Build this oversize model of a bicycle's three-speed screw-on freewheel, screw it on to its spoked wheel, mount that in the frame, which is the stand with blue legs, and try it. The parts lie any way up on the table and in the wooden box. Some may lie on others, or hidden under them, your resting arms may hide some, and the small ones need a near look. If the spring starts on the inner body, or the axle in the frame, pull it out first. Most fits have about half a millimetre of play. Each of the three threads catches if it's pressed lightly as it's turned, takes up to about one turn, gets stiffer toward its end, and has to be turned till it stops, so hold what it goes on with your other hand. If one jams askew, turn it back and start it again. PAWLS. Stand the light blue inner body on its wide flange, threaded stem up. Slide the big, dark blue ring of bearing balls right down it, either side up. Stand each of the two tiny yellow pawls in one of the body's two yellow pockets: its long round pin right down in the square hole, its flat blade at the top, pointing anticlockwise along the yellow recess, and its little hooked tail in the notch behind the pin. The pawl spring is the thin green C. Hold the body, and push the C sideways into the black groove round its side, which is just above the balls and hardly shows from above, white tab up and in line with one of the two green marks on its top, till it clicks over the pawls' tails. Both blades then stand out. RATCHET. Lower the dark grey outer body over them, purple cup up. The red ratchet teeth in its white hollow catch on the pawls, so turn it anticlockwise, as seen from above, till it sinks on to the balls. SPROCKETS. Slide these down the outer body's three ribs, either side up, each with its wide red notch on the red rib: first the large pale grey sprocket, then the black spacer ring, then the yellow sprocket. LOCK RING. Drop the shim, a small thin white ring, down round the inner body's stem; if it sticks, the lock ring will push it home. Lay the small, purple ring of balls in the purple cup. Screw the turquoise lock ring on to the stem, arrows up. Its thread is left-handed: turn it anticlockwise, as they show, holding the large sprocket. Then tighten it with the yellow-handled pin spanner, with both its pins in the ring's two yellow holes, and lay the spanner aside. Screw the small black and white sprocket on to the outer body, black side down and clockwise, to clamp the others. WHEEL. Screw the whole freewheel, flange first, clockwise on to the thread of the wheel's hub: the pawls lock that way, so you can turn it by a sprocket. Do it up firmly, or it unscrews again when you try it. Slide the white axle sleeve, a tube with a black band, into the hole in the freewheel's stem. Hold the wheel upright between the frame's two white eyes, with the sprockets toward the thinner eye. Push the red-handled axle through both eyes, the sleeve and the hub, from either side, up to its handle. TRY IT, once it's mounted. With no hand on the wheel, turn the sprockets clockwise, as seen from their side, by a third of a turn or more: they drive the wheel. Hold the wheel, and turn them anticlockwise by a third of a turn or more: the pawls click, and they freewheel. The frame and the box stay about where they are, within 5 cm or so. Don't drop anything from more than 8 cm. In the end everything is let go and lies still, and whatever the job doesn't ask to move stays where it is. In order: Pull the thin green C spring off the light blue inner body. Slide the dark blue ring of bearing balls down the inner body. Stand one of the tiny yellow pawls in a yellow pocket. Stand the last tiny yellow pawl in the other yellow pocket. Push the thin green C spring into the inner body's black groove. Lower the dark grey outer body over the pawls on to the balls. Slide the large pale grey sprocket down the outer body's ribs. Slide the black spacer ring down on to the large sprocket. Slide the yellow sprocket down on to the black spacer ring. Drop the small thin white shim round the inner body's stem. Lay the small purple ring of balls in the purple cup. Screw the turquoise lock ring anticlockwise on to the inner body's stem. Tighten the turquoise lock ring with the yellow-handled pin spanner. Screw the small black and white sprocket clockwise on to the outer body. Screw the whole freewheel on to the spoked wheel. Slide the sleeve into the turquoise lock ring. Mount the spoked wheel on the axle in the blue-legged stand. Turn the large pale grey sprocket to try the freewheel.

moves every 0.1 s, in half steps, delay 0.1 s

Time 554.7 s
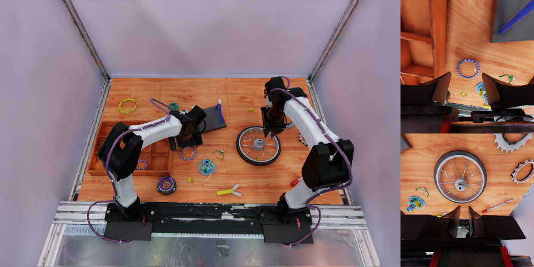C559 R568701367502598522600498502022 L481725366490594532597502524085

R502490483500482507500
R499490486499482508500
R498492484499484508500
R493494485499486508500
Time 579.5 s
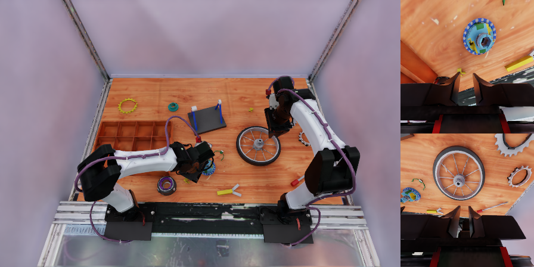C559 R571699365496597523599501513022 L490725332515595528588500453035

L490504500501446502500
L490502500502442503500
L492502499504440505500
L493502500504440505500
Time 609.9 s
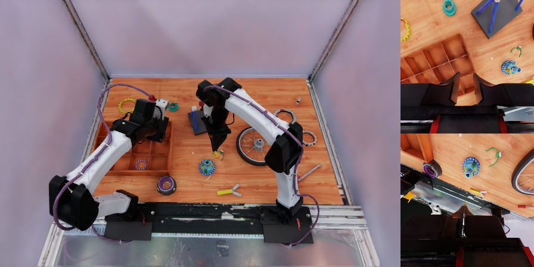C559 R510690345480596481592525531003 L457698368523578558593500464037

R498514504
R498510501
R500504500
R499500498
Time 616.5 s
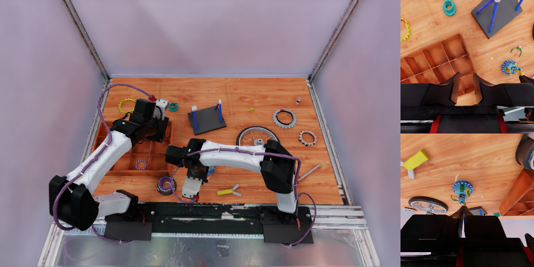C559 R500714338509598516403505524003 L457698368523578558593500464037

R466584496487500510497
R468590492486500511497
R486564495489502506497
R490522500495502509497
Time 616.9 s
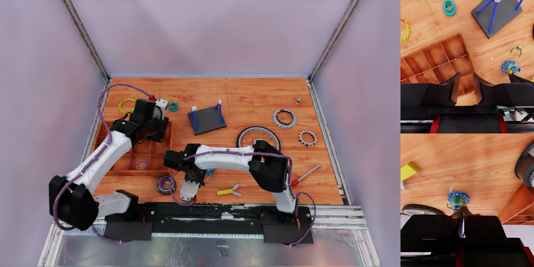C559 R497725337508599513403505523003 L457698368523578558593500464037

R490514500495502509497
R490514500495502509497
R490514500495502509497
R491514502495502509497
R490514500495502509497
R489512499495502509497
R489512499496502508497
R493510498496500511497
R497508500494498512497
R497510500494498512497
R499512498493498510497
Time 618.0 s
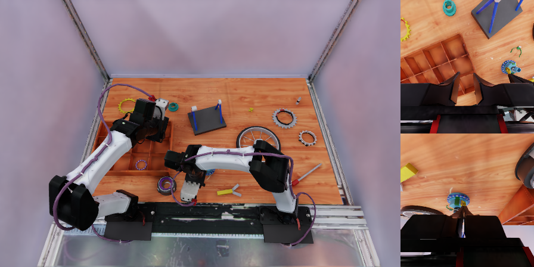C559 R498725337507599513403504522003 L457698368523578558593500464037

R499516498495500509497
R499520498493502508497
R499526498493502508497
R499530498492502506497
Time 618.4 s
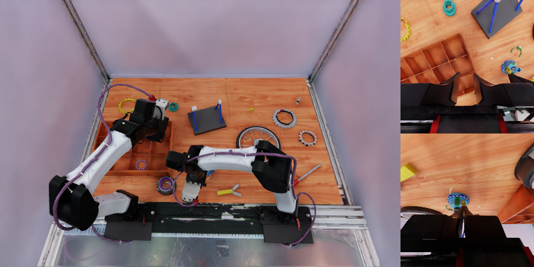C559 R498725337505599514402502521003 L457698368523578558593500464037

R499530498492502506497
R499530498491502505497
R499530498492502503497
R499530498492502503497
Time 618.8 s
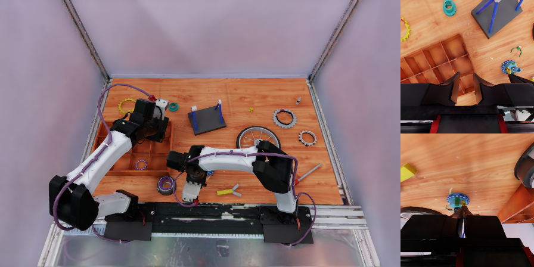C559 R498725337504599514402501521003 L457698368523578558593500464037

R499530498492502503497
R499530498492502503497
R499530498492502503497
R499530498492502503497
R499524498492502503497
R499518498492502503497
R496514498492502503497
R493510498492504503497
R490506497492504503497
R488500497492504503497
R488502497492504503497
R492502496491504502497
R499502496493504500497
R502500499496504501497
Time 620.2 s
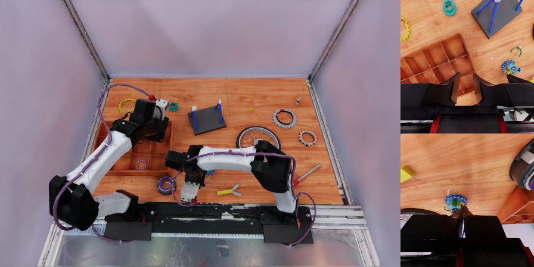C559 R496726337502599512402500521003 L457698368523578558593500464037

hold
R504496502
R504496502
R502496503
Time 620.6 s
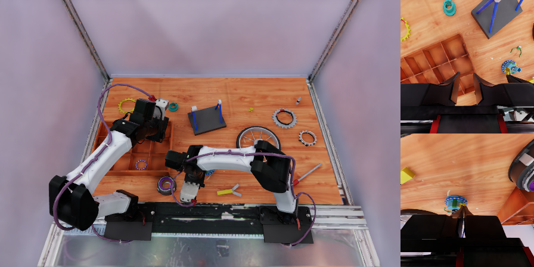C559 R496726337502599511402500521003 L457698368523578558593500464037

R502496503
R503496500
hold
hold
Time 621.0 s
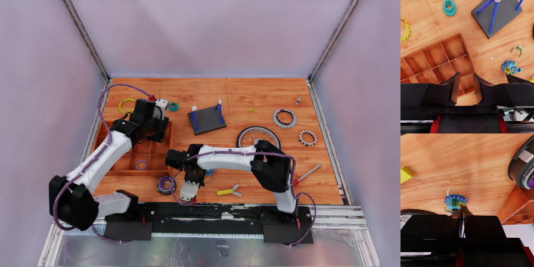C559 R496725337502599511402500522003 L457698368523578558593500464037

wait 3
R506496498
R509494498500498497497
R513492497502496496497
R515490496504494495497
R515492496504494495497
R516496498504494495497
R516500498502496496497
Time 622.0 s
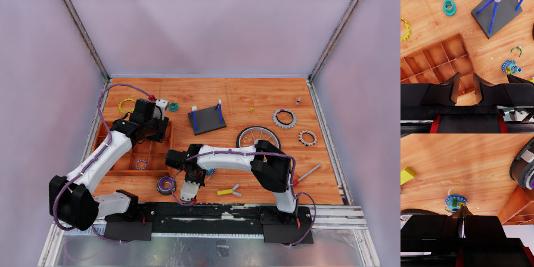C559 R496725337503599510403501522003 L457698368523578558593500464037

R514506499503496498497
R514510499503496498497
R514512499503496498497
R513510500503496498497
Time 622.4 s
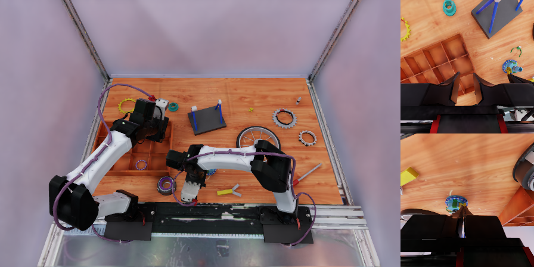C559 R497726336504599510403501522003 L457698368523578558593500464037

R513508500502496496497
R512508499502496496497
R512508499502496496497
R512508499502496496497
R512508499502496496497
R500500500500500500497
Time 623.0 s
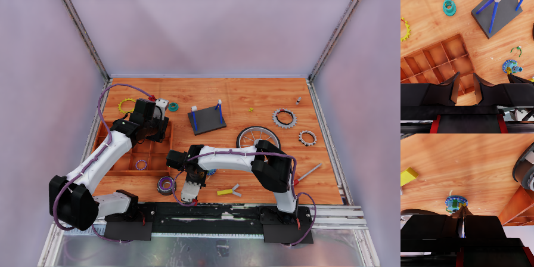C559 R497726336503599510402501522003 L457698368523578558593500464037

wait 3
R501494502502498499497
R503488500
R507482502502494496497
R509478505504490495497
R509478505504490495497
R505480506506492498497
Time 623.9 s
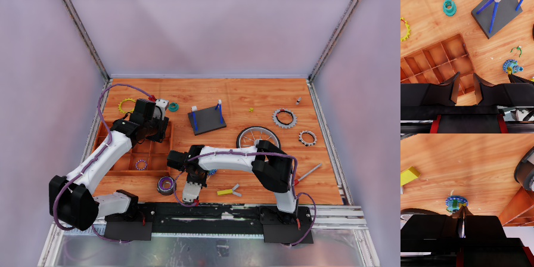C559 R498726336504599510402502520003 L457698368523578558593500464037

R500480507506494501497
R498480507507496502497
R499480508507496502497
R499480508505496504497
